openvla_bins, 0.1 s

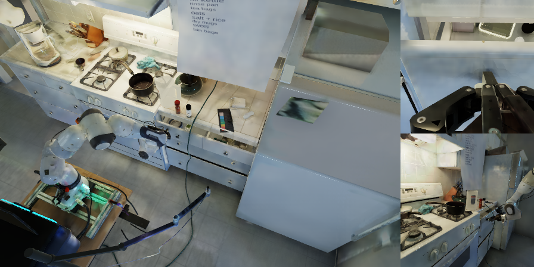R -243 -23 1887, 32 -46 83, 94 29 -20, 0. Camera 1638, 0 -57 -82

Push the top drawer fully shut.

131 122 132 128 128 128 0
